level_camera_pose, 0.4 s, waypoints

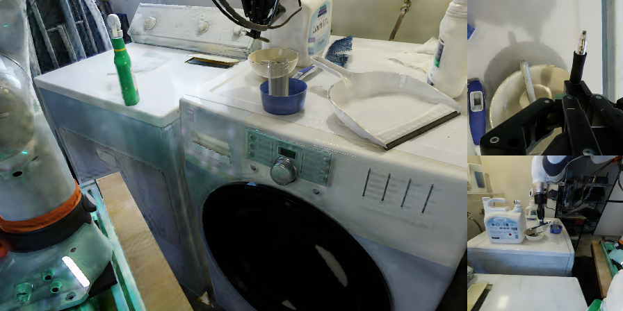R 40 223 868, -26 96 9, -70 -25 67, 10. Camera 349, -4 57 82, 100 8 0
R510556467474596509430475567010

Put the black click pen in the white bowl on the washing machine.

R511562468475597508429476566000
